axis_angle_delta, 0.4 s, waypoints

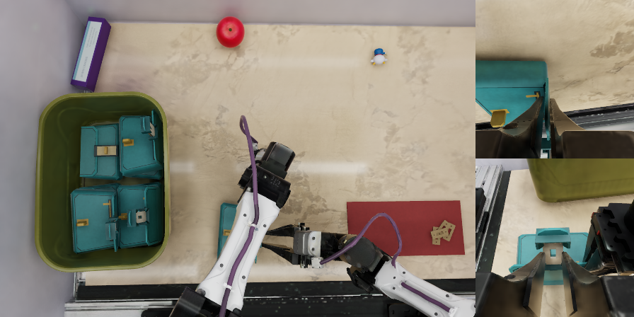R 212 113 120, 9 99 -10, 100 -9 -2, 22. L 267 119 63, -10 -8 -99, -7 -99 9, 3. Camera 307 199 870, 12 -4 -99, -1 -100 4

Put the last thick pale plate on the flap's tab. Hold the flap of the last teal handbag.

right position: -0.2 1.1 0.0; rotation: 0.18 -0.98 -0.06 2.0; gripper: 0.0
left position: 0.0 -0.2 0.0; rotation: -0.40 -0.17 0.90 0.3; gripper: 0.0
